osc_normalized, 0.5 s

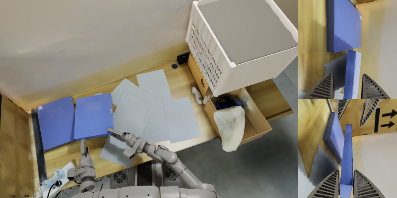R 403 198 130, 47 87 -15, 18 7 98, 31. L 318 337 150, 85 25 -46, 44 13 89, 61. Camera -8 -46 1428, 43 0 -90, -3 -100 -2

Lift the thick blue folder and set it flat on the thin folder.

[0.089, -0.097, -0.118, -0.011, 0.023, 0.111, 0.58, 0.038, 0.456, -0.059, -0.169, 0.512, 0.107, -0.03]
